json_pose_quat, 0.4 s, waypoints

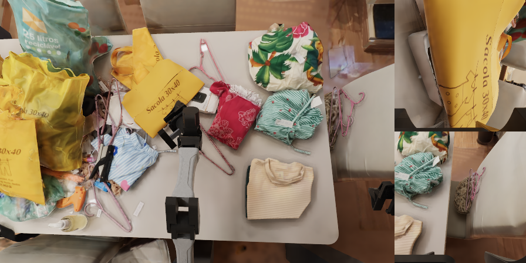R 336 -296 223, 71 1 -70, 3 -100 1, 74. L 673 347 51, 63 53 -57, 43 37 82, 47. Camera 319 195 1057, 24 8 -97, 1 -100 -8
{"right": {"position": [0.336, -0.296, 0.223], "rotation": [0.001, -0.923, -0.015, -0.384], "gripper": 0.074}, "left": {"position": [0.673, 0.347, 0.051], "rotation": [0.199, 0.369, 0.804, 0.421], "gripper": 0.047}}

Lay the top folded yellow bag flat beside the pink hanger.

{"right": {"position": [0.336, -0.296, 0.222]}, "left": {"position": [0.669, 0.351, 0.042], "rotation": [0.184, 0.378, 0.807, 0.415], "gripper": 0.048}}
